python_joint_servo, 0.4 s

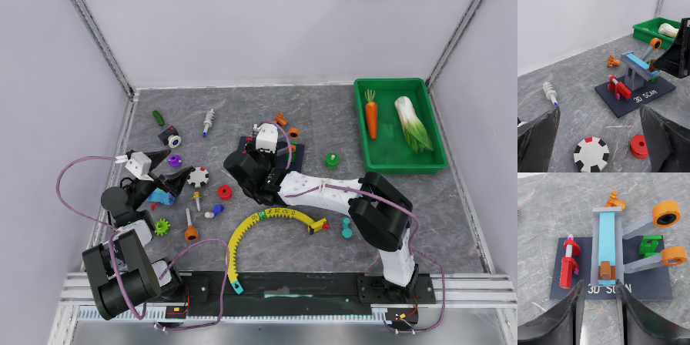R joints 60 114 82 -6 62 39, 355 49 149, 94 -12 -31, -15 -99 -7, 29. L joints 27 70 14 76 65 -17, 298 277 206, 76 -63 15, -64 -77 0, 81. Camera -149 24 948, 48 4 -88, 1 -100 -4
right.servo_j([1.053, 1.987, 1.425, -0.104, 1.087, 0.682])
right.gripper.move(0.029)
left.servo_j([0.473, 1.229, 0.242, 1.328, 1.127, -0.296])
left.gripper.move(0.081)

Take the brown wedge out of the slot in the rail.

right.servo_j([1.100, 2.013, 1.383, -0.061, 1.196, 0.670])
right.gripper.move(0.028)
